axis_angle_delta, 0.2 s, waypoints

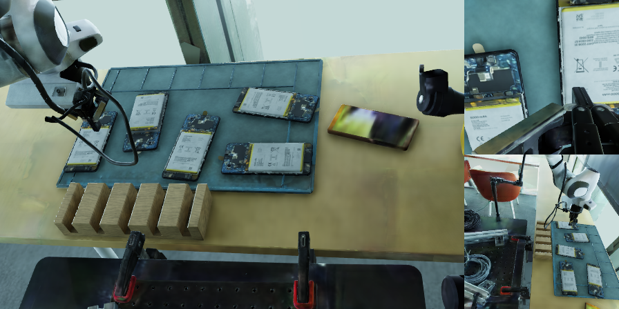R 608 321 45, 1 -2 -100, 2 100 -2, 0. Camera -4 -198 714, 61 25 -75, 17 -97 -19

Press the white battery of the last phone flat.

position: 2.3 -3.4 0.9; rotation: 0.65 0.24 0.73 2.1; gripper: 0.0
